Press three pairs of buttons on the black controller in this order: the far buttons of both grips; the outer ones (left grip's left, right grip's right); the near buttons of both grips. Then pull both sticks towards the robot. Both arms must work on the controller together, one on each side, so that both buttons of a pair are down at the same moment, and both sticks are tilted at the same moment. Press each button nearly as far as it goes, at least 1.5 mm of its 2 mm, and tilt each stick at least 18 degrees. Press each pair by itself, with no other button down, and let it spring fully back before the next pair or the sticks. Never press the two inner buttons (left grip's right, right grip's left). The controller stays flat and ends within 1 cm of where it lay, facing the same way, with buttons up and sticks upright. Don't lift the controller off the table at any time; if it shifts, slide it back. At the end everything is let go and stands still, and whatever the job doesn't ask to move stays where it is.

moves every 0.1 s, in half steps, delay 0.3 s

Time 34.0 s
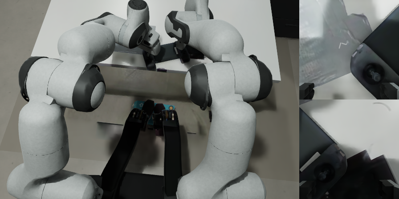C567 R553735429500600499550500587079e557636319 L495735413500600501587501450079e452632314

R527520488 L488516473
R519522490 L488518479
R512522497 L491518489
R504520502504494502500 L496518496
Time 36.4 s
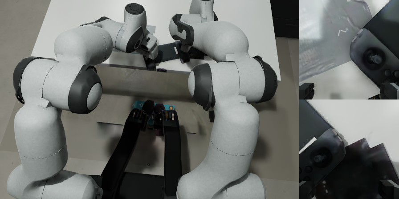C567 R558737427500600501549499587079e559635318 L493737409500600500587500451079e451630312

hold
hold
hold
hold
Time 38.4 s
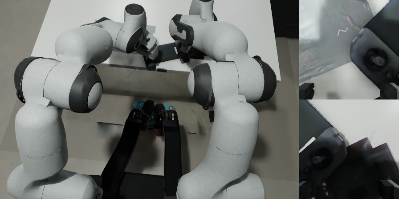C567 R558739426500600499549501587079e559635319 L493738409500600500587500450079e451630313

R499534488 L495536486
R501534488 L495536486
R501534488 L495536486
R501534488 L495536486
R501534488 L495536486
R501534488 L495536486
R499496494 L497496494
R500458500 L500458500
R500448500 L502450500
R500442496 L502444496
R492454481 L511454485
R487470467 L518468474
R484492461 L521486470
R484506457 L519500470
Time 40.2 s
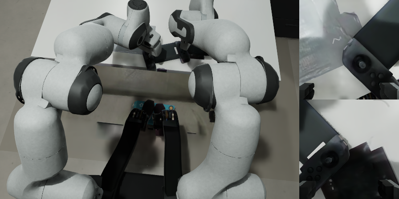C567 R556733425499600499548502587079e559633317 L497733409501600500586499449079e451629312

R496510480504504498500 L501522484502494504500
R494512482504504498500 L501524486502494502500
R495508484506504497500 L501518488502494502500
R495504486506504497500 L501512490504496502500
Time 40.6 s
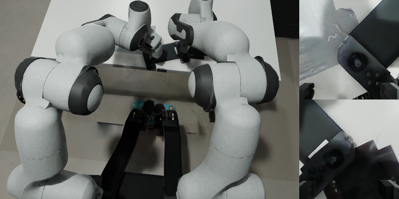C567 R556736424499600498548502588079e559633317 L498734408501600499586498449079e452629312

R495502488504504498500 L501506492504496502500
R495500488 L501504494506496501500
R495498488 L501502494506496501500
R495500488 L501502492504496502500
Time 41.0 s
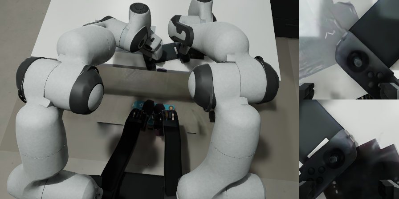C567 R556737423499600498548502588079e559633317 L498737407501600497586498449079e452630313

R495498488 L499502490504496504500
R497496488 L497500492
R499492490 L495498494
R503492494 L494494497
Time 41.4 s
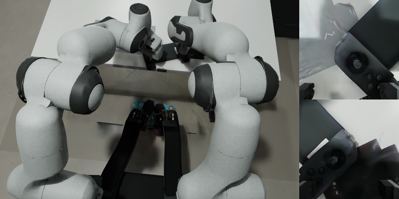C567 R555738423499600499549501587079e559633317 L498737407501600499587498450079e452630313

R504494496 L492490497
R506498499 L492490497
R504502502 L494492499
R504504504 L496496498
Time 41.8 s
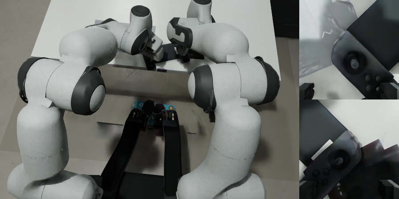C567 R554737422499600500550501587079e559632316 L499738406501600499587499451079e453630312

R504504504
R502502504
R500502504
R500502504
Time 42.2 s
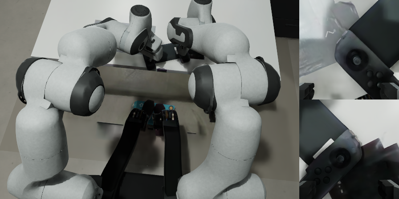C567 R555737421499600500550501587079e559631315 L498737406500600500587500451079e453629311

R500502504
R500502504
R500502504
R500502504
R500502504
R500502504
R500502504
R500508502 L502506500
R500512502 L500510500
R500516502 L500514500
R500516500 L500518498
R500516498 L500520498
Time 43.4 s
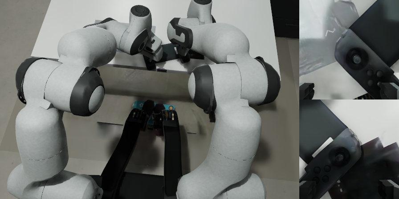C567 R555737421500600500550500587079e559631315 L497737406499600500587501451079e453629311

R500516498 L500522500
R500518496 L500524500
R499522494 L500526502
R499528492 L500530500
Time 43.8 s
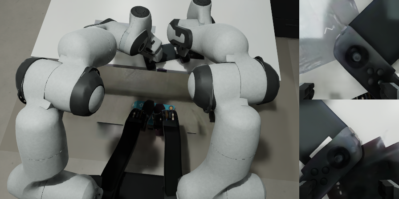C567 R555739421500600500550500587079e558632316 L497738405499600499587501451079e453629311

R501532490 L500536496
R501534488 L500536496
R501534488 L498536496
R501534488 L498536496
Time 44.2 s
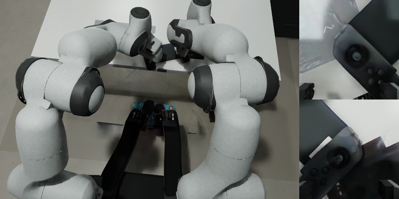C567 R555739421500600500550500587079e558632316 L497738405499600500587501451079e453629311

R501534488 L500536496
R501534488 L500536496
R501534488 L498536496
R501534488 L500536496
R501534488 L498536496
R501534488 L500536496
R499494494 L500496498
R500456500 L500458500
R498434502506500501500 L500436502506500499500
R498414504512500503500 L498416504510500503500
R492426523516500505500 L492428527514500505500
R487446535517500507500 L488450541515500507500
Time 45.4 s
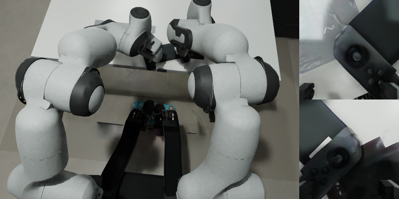C567 R555738422500600500550500587079e558632315 L497737405500600501587501451079e452629311

R485472539513500507500 L486476547510500505500
R482496542511500507500 L489498553510500505500
R482508542511500507500 L495510553510500503500
R482516542511500509500 L501520552512500503500
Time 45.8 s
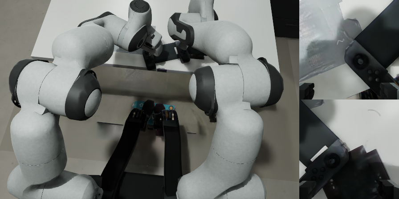C567 R555727427500600509550492586079e559629313 L496727410498600509587507451079e452626308

R483516538509500509500 L506524548510500501500
R487512529505500508500 L510522539508500501500
R490512521503500508500 L511524531
R491512515501500508500 L510524527
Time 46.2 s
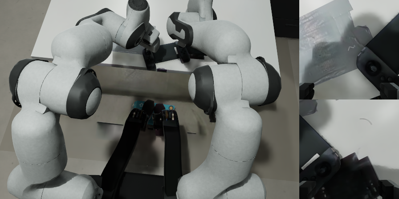C567 R553728431499599514549488586079e558631315 L493726414496599514587510451079e452626308

R491516511501500508500 L510526523
R491518509501500508500 L508528523
R491518509501500508500 L508526521
R493512509501500508500 L508522521
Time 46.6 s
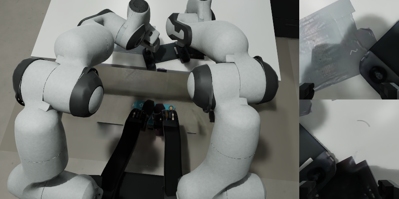C567 R553730433499599516549487586079e558633317 L493729416495599515587512452079e452628310

R493506509501500508500 L508516521
R493500509501500508500 L508510521
R493498509501500508500 L508508521
R493498507501500508500 L508508519
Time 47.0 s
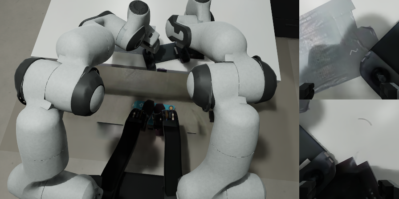C567 R553733433499599516549487586079e558634317 L493731416495599515587512452079e453629311

R495500507501500506500 L508508517
R498502504 L507508511
L505506508
hold
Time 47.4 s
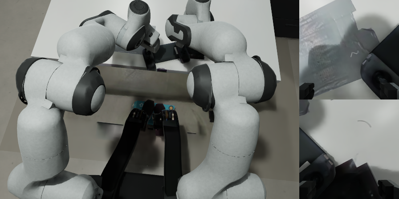C567 R552732434497599517550487586079e558634318 L494731418495599516587512452079e453630312

hold
L498496498
L498496496
L498498496
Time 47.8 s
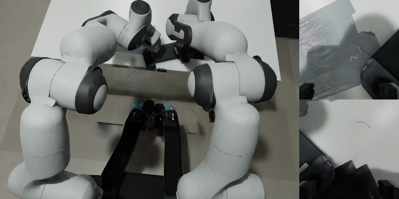C567 R552733435496599517550488586079e559635318 L495733419495599517587512452079e454631313

L498498496
L498498496
L498498496
L498498496
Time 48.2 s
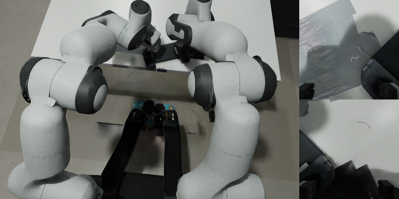C567 R552733435496599517550488586079e559635318 L495733419495599517587512452079e454632313

L498498496
L498498496
L498498496
L498498496
L498498496
L498498496
L498498496
L498498496
R500504500 L500504498
R500512500 L500510500
R500516500 L500516500
R500522500 L500520500
R500524498 L500526498
R500530496 L500530498
R501536492 L497536494
R501542490 L497542490
R501544484 L495544484
R502546478 L490544479
R504546474 L492544475
R503546468 L491544471494500503500
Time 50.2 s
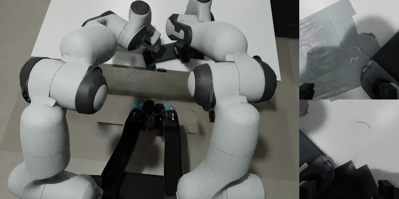C567 R552733435496598517550487586079e559635318 L495733420496598518587512452079e454631313

R505546463 L493544468494502503500
R507546461 L493544468494502503500
R509546461 L497544468494502503500
R509546461 L499544468494502503500
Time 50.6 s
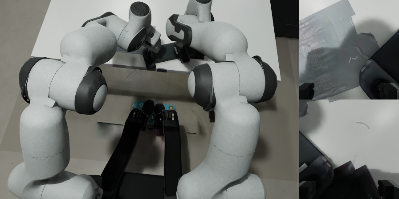C567 R552733435496598518550486586079e559634318 L495733419497598518587512452079e454631313

R507544467 L497544472
R507544467 L496542476
R507544467 L494542478
R507544469 L494542478494500503500
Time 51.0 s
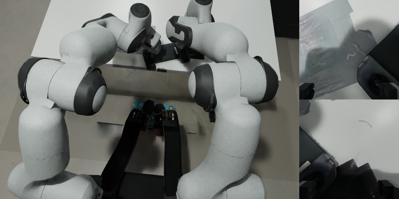C567 R552733433496598518550486586079e559633317 L496733417497598518587512452079e454630312

R507544469 L494542478494500503500
R507544471 L494542478494500503500
R507544471 L494542478494500503500
R507544471 L494542478494502503500
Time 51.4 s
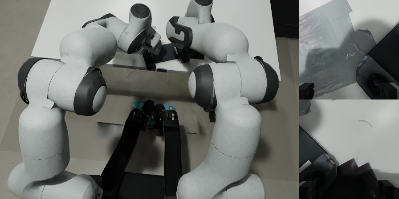C567 R552733433496598518550486586079e559633317 L496733417497598518587512452079e454630312

R507544471 L494542478494502503500
R509544469 L494542478494502503500
R509544465 L494542478494502503500
R511544463 L494542478494502503500
R511544463 L494542478494502503500
R511542465 L494542478494502503500
R511542467 L494542478494502503500
R511542467 L494542478494502503500
R511542467494500501500 L494542478494502503500
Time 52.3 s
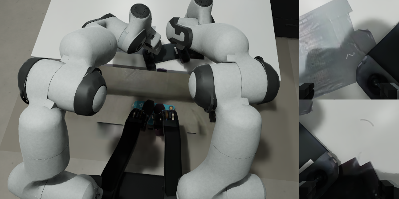C567 R552733432495598519550486586078e559633316 L496733417497598518587512452079e454630312

R511542467494500501500 L494542478494502503500
R511542467494500499500 L494542478494502503500
R511542467494498499500 L494542478494502503500
R511542467494498499500 L494542478494502503500
R505532493494498499500 L494532499494502503500
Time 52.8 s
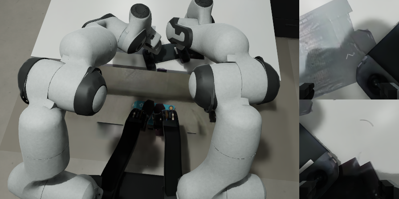C567 R552733432495598519550486585078e559632316 L496733417497598518587512452079e454630312

R500522518494498499500 L493522517494502503500
R500502520494498499500 L494500519494502503500
R500480520 L494480519494502503500
R499450508 L495450512
R500422498 L498422504
R502396476 L493394485
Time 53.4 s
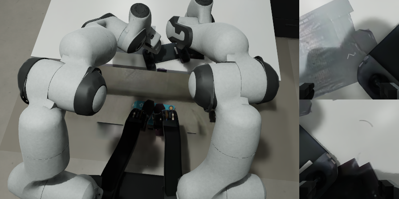C567 R552733433495598518550487586078e559633317 L495733417496598518587512453079e454630312

R502378456 L489376467
R505378425 L482378437
R505388399 L476388412494504497500
R506428407 L481430421494504497500
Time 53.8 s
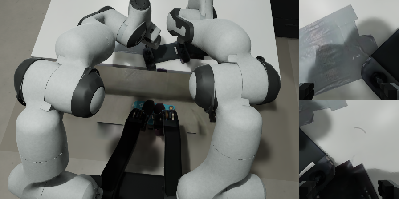C567 R552724435495598517550487586078e559631314 L494723418494598518587514453079e453627309

R505464425 L486466439493504495500
R505492449 L495492462493504495500
R505506467 L502508480491504495500
R506510479 L507512489493504493500
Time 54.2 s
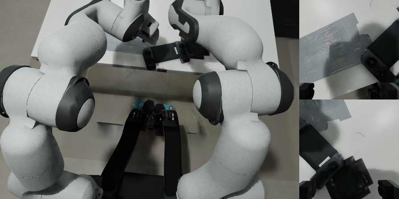C567 R552707427495598518549487586078e559622305 L491707411493598519587516453079e450619299

R505504491 L509508493493504493500
R504496500 L508504497495504494500
R502492504 L504502502
R500492504
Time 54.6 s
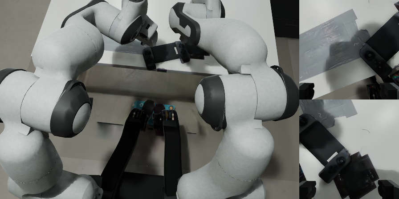C567 R552708422495599515549489586078e560619301 L490707408493598518587514453079e449616295

R500494504
hold
hold
hold
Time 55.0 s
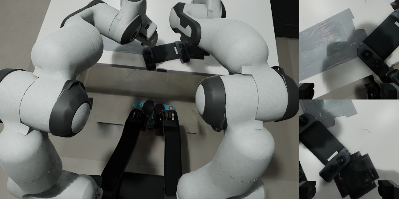C567 R552707421495599516550489586078e560619300 L490707407495599516586512451079e448616295

hold
hold
hold
hold
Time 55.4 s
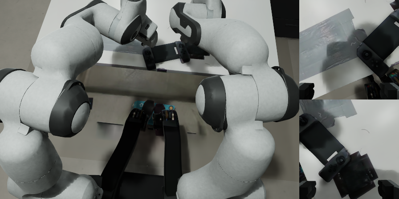C567 R552707421495599516549488586078e560619300 L490707407496599516586512451079e448616295

hold
hold
hold
hold
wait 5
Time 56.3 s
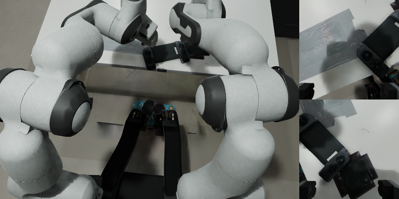C567 R552707421496599516549488586078e560619300 L490707408496599516586512451079e448617296

hold
hold
hold
hold
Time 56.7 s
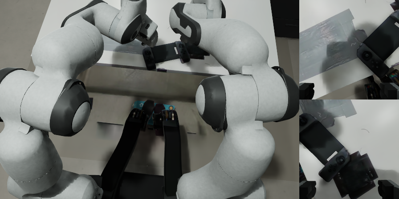C567 R553707421496599516550488586078e560619300 L490707408496599516586512451079e448617296

hold
hold
hold
hold
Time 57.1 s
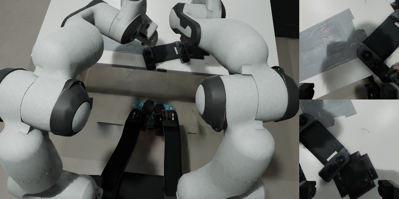C567 R553707422496599516550488586078e560619300 L490707408496599516586512451079e448617296

hold
hold
hold
hold
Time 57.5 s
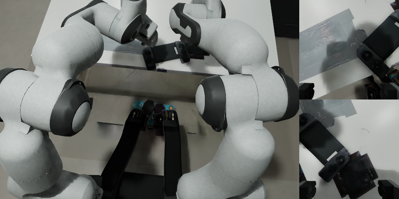C567 R553707422496599516550488586078e560619300 L490707408496599516586512451079e448617296

done
